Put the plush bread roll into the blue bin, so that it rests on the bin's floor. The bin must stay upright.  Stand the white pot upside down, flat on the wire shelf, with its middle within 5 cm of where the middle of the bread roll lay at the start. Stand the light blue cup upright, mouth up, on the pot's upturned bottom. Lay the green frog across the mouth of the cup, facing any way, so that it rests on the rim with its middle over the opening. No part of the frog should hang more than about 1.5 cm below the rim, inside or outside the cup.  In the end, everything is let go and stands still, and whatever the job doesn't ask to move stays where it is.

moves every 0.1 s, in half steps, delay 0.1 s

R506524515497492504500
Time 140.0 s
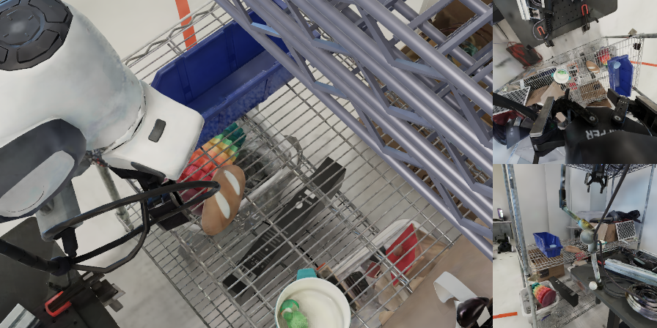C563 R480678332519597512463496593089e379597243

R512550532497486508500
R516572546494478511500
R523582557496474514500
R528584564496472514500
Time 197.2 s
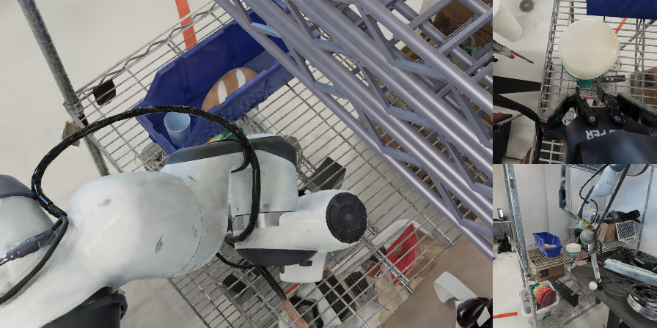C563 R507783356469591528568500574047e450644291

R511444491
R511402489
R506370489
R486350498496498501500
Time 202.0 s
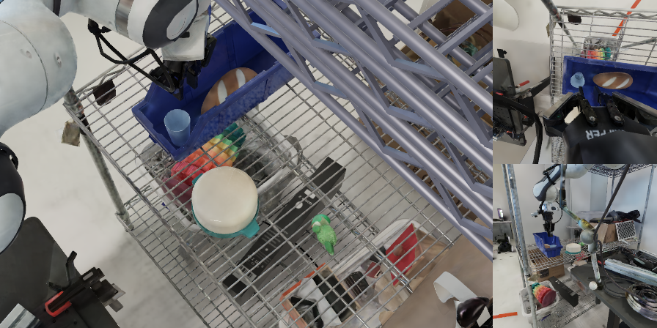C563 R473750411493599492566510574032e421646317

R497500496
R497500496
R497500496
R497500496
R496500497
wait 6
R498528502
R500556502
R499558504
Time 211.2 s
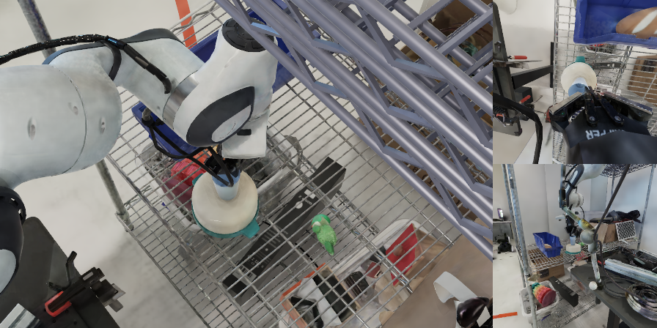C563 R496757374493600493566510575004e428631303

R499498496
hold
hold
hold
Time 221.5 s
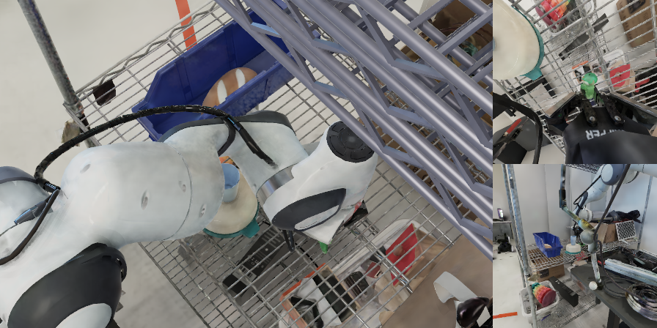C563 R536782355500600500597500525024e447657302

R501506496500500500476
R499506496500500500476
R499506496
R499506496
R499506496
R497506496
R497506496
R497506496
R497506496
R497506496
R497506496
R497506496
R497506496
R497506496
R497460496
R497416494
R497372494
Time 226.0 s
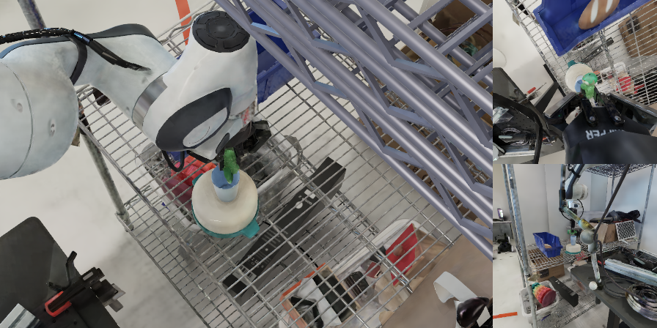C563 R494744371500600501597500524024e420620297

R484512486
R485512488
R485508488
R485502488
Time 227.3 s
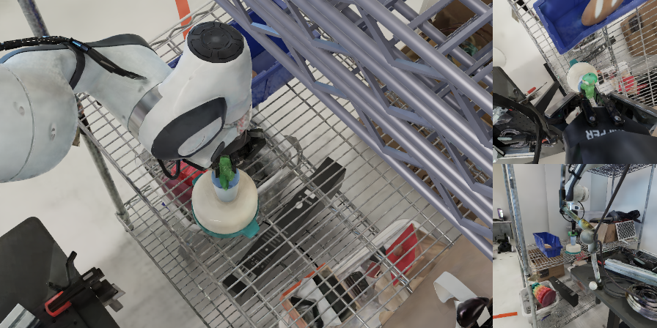C563 R492746370500600501597500524024e419619297

hold
R502504500
R504502503
R504502503
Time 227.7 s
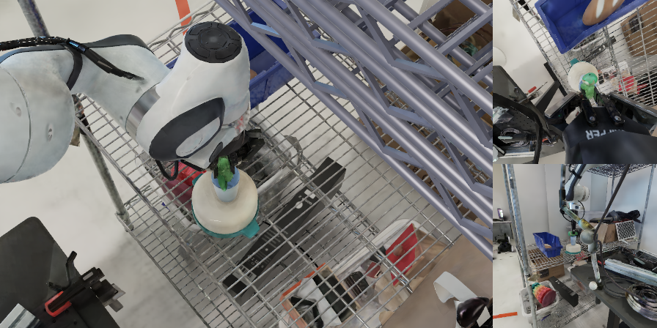C563 R491746369500600500597500524024e419619297

R504502503
R504502503
R504502503
R504502503
R504502503
R504502503
R504502503
R504502503
R504502503
R504502503
R504502503
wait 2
R502500498498500500531
R500500498498500500531
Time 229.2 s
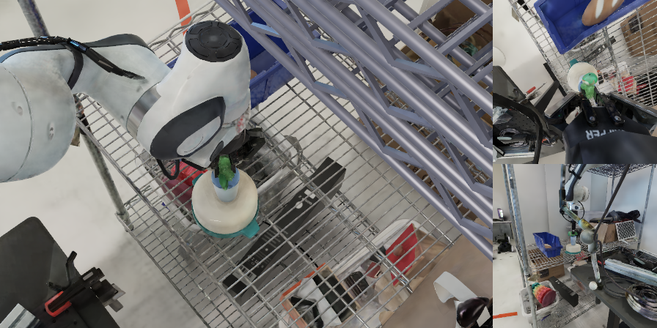C563 R492746370500600500597500524024e419619297

R500500498498500500531
R498498498500500502521
R498498498500500502511
hold
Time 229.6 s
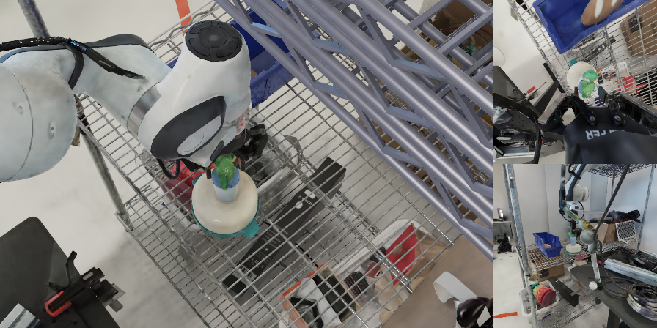C563 R492746370501600500597499524054e419620297

hold
R496500497
R496500499
hold
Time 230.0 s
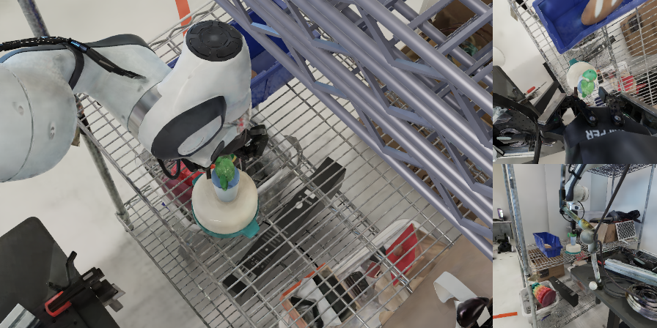C563 R492746370501600500597499524055e419620297

hold
hold
hold
R498480500
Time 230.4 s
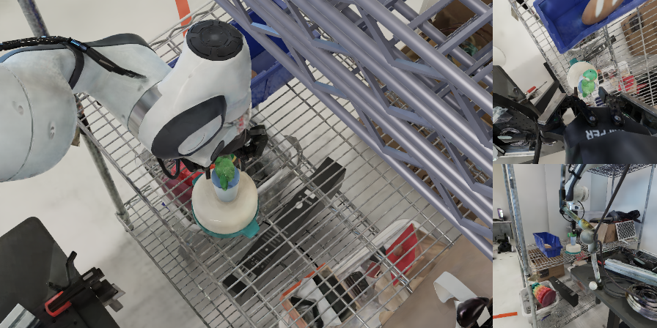C563 R492746370500600500597500524055e419620297

R498460500
R498438500
R498420498
R495396495
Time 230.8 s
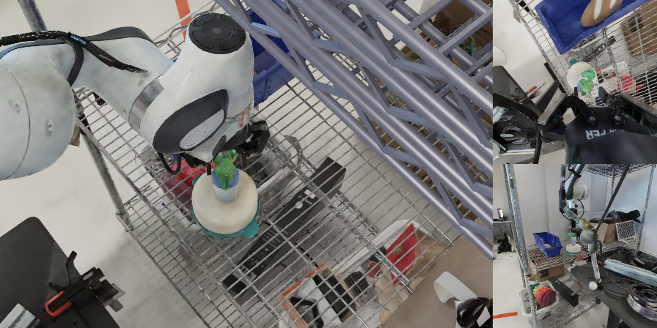C563 R492743370500600500597501524055e419618296

R495380493
R493408491
R493440489
R493476489
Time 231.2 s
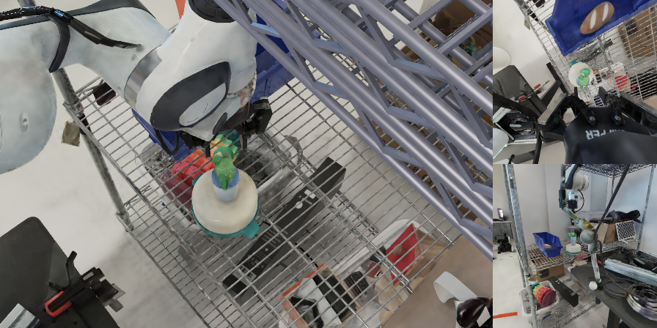C563 R493728371499600501597501525055e417614292

R496496487
R495502489
R495502489
R495502491
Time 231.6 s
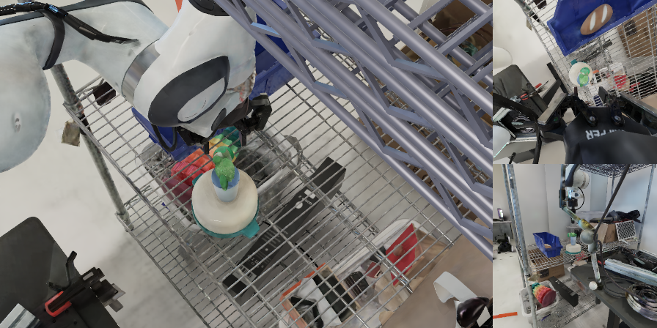C563 R492726371499600501597501525055e416613291

R497500494
R499496496
R500494498
R500494498
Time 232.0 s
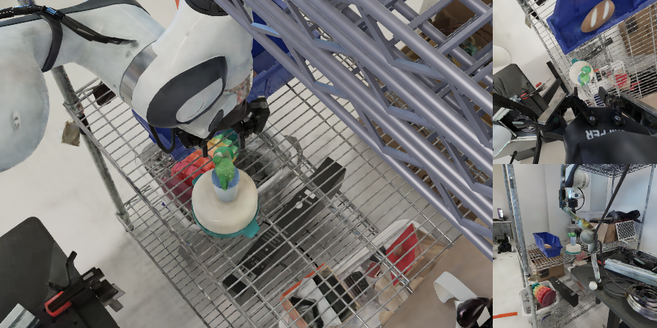C563 R492727370499600499597501524055e416613291

R500496500
hold
hold
hold
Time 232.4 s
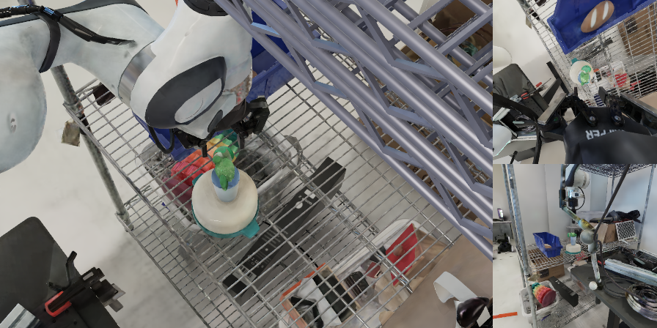C563 R492726369499600500597501524055e416613290

hold
hold
hold
hold
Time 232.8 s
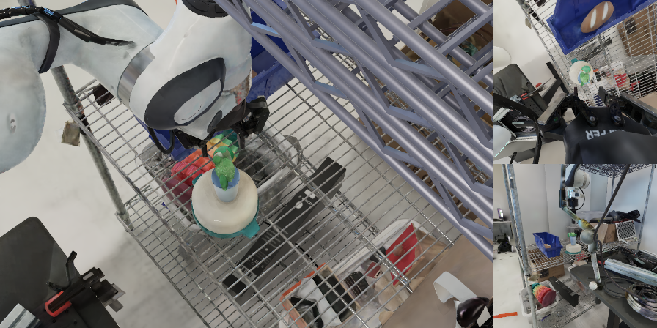C563 R492726369500600500597500524055e415612290

hold
hold
hold
hold
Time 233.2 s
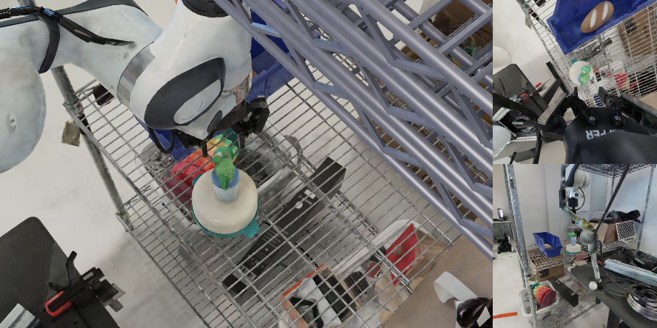C563 R492726370500600500597500524055e415612290

hold
hold
hold
hold
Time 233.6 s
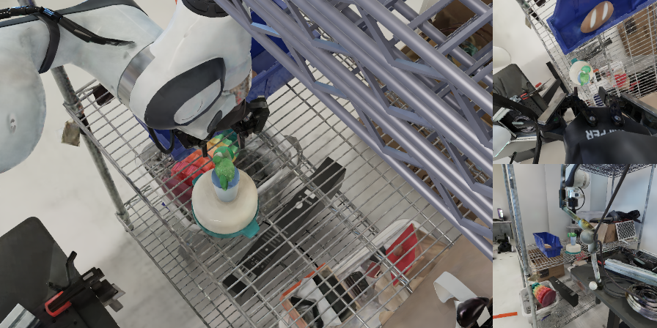C563 R492726370500600500597500524055e415612290

hold
hold
hold
hold
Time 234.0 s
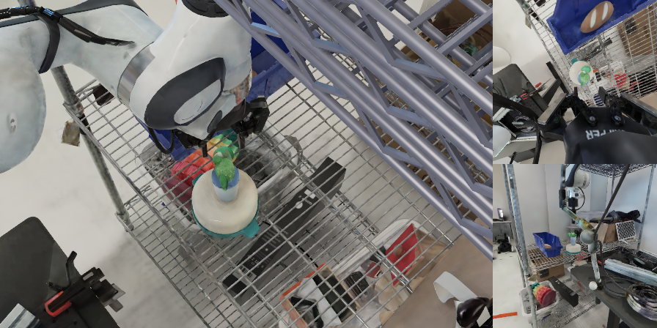C563 R492726370500600500597500524055e415612290

done
